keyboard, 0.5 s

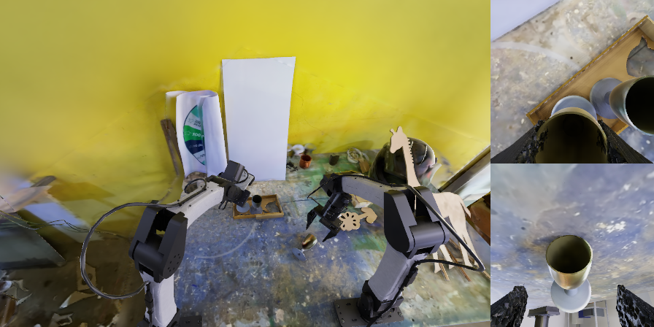R 259 743 328, -37 86 -35, 69 0 -73, 70. L -24 711 473, 28 86 42, 83 0 -56, 41. Camera 810, -1 73 68, 100 2 0

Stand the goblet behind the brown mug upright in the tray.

R> x1 L> a1 f7 w4 x6
